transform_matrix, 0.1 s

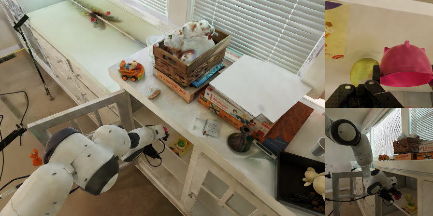R 765 -21 69, 72 0 -69, 1 100 0, 56. Camera 204 -373 1081, 54 34 -77, 53 -85 0
matrix: -0.692 0.006 0.722 0.765 0.005 1.000 -0.003 -0.021 -0.722 0.001 -0.692 0.069; gripper: 0.056

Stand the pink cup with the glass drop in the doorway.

matrix: -0.695 0.027 0.718 0.794 0.016 1.000 -0.021 -0.031 -0.719 -0.003 -0.695 0.048; gripper: 0.016
